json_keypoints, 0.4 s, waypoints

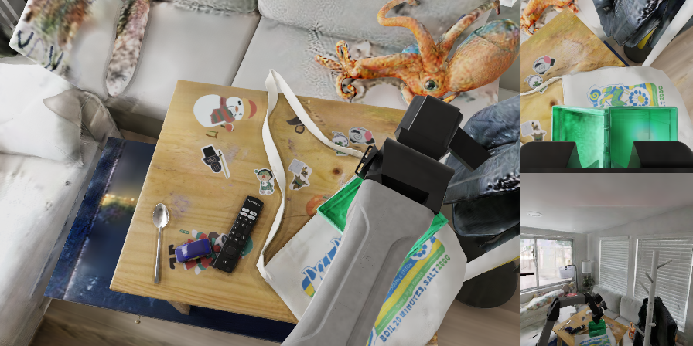R 417 -109 175, 41 -25 -88, -56 -83 -3, 11. Camera 150 0 750, 42 14 -90, 31 -95 0
{"arm": {"points": [367.7, -79.5, 280.4, 426.0, -96.6, 175.7, 408.3, -122.4, 174.8]}}

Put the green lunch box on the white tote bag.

{"arm": {"points": [384.2, -88.9, 212.9, 429.9, -107.0, 103.0, 418.7, -123.6, 102.9]}}
